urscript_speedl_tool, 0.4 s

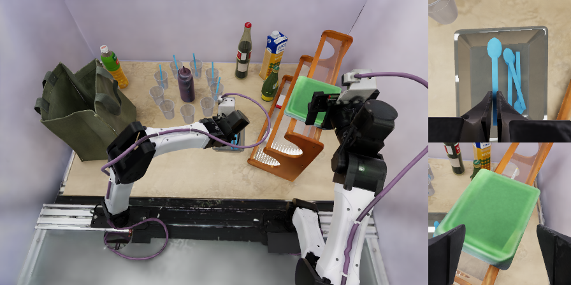R 311 522 391, 5 24 97, 100 -9 -3, 90. L 46 811 475, 10 67 73, 99 -8 -7, 5. Camera 890, 0 89 46, 100 0 0

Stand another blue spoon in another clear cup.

speedl(in_tool([0.000, 0.000, 0.000, 0.00, 0.00, 0.00]), a=5) # right
rq_move(0) # right
speedl(in_tool([-0.004, -0.001, 0.003, 0.01, 0.00, 0.01]), a=5) # left
rq_move(255) # left
